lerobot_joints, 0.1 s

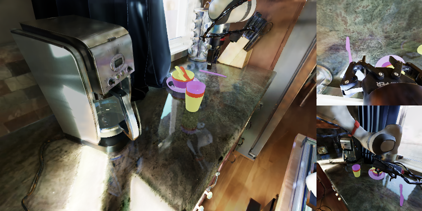R joints -21 18 -3 -108 -1 127 -34, 569 -248 103, -2 -2 -100, -19 98 -1, 88. Camera 242 518 426, 55 -58 -60, -73 -68 0
{"j1.pos": -20.7, "j2.pos": 17.9, "j3.pos": -2.7, "j4.pos": -108.3, "j5.pos": -0.5, "j6.pos": 126.6, "j7.pos": -34.0, "grip.pos": 100}

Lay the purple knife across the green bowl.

{"j1.pos": -23.4, "j2.pos": 23.6, "j3.pos": -2.5, "j4.pos": -101.4, "j5.pos": 1.5, "j6.pos": 125.6, "j7.pos": -39.2, "grip.pos": 100}
